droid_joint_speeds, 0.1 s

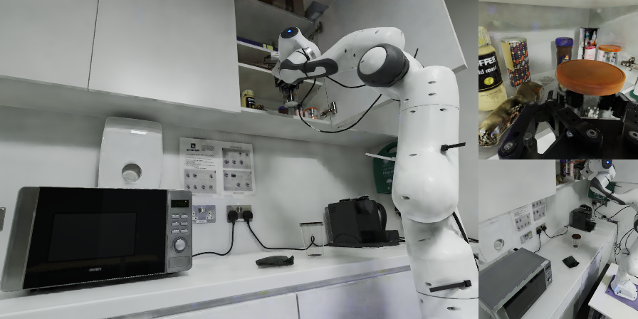R joints 30 -15 -22 -73 -56 126 -137, 561 -98 789, 83 -53 -14, -54 -84 0, 73. Camera -351 599 124, 88 -39 27, -39 -92 -5

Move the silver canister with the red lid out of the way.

[-0.04, 0.26, -0.24, 0.22, 0.32, 0.14, -0.16, 0.63]
